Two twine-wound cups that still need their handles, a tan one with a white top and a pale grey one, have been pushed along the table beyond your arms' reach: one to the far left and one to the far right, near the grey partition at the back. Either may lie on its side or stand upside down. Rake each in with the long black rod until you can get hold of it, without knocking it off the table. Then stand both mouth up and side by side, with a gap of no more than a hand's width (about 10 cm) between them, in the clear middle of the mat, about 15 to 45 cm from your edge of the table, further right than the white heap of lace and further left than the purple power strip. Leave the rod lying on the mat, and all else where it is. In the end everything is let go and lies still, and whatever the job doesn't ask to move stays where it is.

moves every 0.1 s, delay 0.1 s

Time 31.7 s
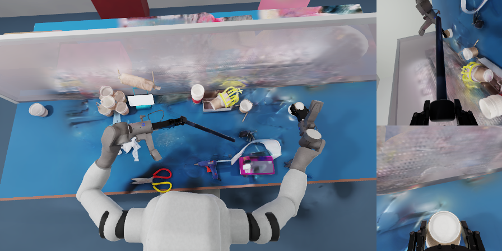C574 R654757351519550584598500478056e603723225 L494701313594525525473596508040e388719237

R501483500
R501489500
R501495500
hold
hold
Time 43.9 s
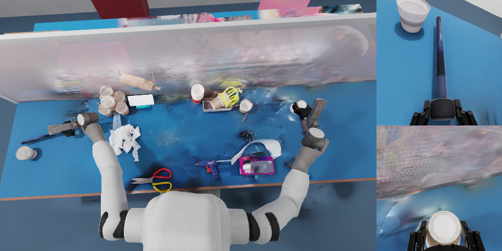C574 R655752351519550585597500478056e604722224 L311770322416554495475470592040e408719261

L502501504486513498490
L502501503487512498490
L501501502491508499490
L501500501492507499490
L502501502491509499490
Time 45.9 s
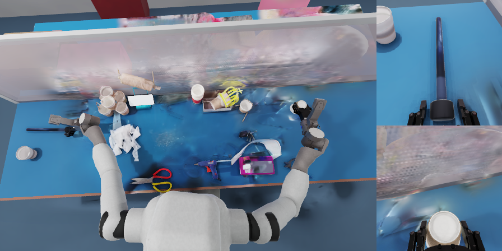C574 R655752351519550585597500478056e604722224 L312774325418557502503500600054e407721258

L502502500
L502502500
L501502500
hold
hold
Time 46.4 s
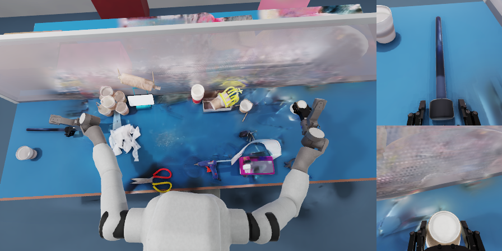C574 R655752351519550585597500478056e604722224 L313775325418557502503500600054e407722257

hold
hold
L498487499500499500500e496500498
L496462498501498499500e488499492
L496440500e481498486
L499445502500502502500e483498488
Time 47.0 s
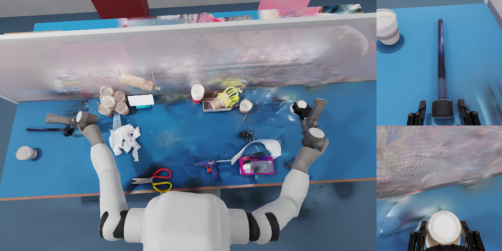C574 R655752351519550585597500478056e604722224 L313766324420560501501500600054e406721256

L500472503500502502500e492500493
L500494500
L499501498
L499501498
L499500498
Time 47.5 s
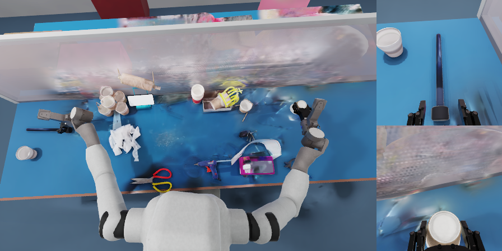C574 R655752351519550585597500478056e604722224 L313756325419558502502499600054e401721253

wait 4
L494503494e498501496
L480511479500500496500e492503488
L462518457501499493500e485504477
L447517438503498492500e479504467
L440510427505498492500e476502461
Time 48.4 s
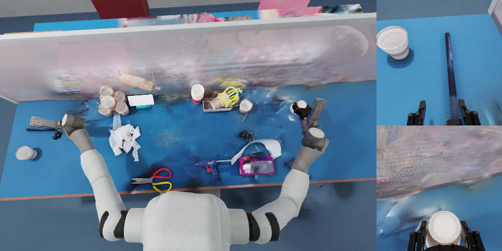C574 R655752351519550585597500478056e604722224 L303761315423564503503498600054e397722247

L438497423507498493500e476498459
L443483427509498495500e477494460
L452474438509499498500e480492465
L463472453508500500500e485492472
L478480471505501501500e491495483
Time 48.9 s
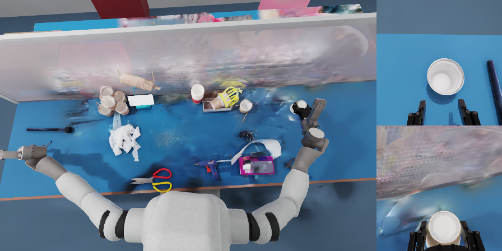C574 R655752351519550585597500478056e604722224 L274755281430570513502483599054e386720230

L491491487e497498493
L499499497
hold
hold
hold
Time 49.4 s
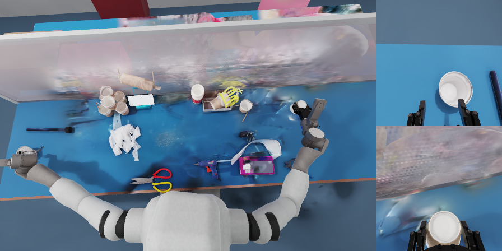C574 R655752351519550585597500478056e604722224 L272752278429569515502482598054e384719226

hold
L497506500500500499479
L493511501500499499479
L491512500500499500486
L492511501
L492512500
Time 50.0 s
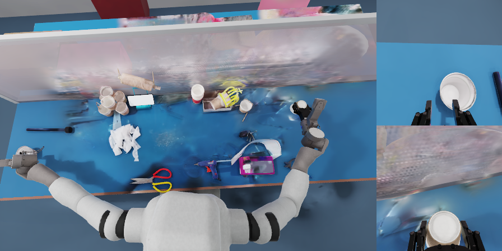C574 R655752351519550585597500478056e604722224 L270756278430570514502481598034e383717227

L493509501
L492508501
L490508502
L489510502
L489510502
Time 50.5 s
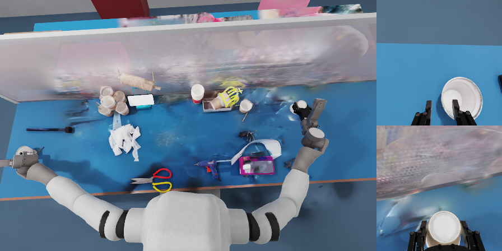C574 R655752351519550585597500478056e604722224 L265762279430569515502481598034e381713230

L490509502
L491508501
L494504501500500499466
L498500500500500499466
L499498500500500500479
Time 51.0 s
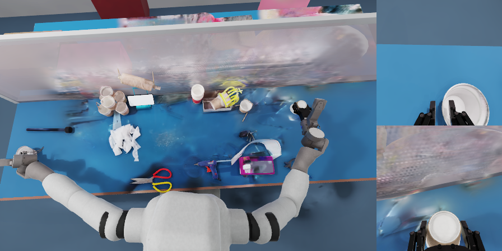C574 R655752351519550585597500478056e604722224 L262766280430570515502481598004e378708233

hold
hold
hold
L499494499
L499488499
L499483500
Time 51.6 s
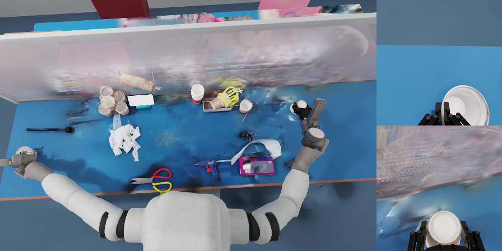C574 R655752351519550585597500478056e604722224 L262764279430570514502482598004e378708233

L499482500
L499483500
L499483500
L499483500
L499486500
